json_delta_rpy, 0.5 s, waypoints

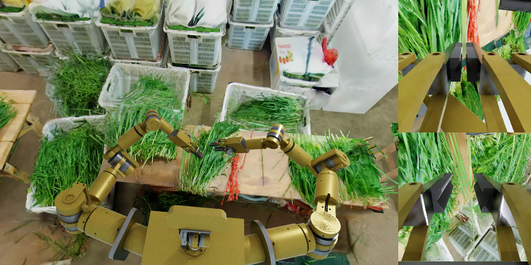R 483 -66 225, 26 63 -73, 26 68 68, 29. L 435 9 196, -16 -66 -74, -19 -71 68, 5. Camera -128 2 1420, 50 2 -86, 8 -100 3

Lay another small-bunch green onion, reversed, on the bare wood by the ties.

{"right": {"position": {"x": -0.8, "y": 9.1, "z": 0.8}, "rotation": {"roll": 1.3, "pitch": 0.0, "yaw": 6.2}, "grip": 0.34}, "left": {"position": {"x": 1.1, "y": -8.6, "z": 3.2}, "rotation": {"roll": -2.0, "pitch": 0.4, "yaw": -0.5}, "grip": 0.01}}
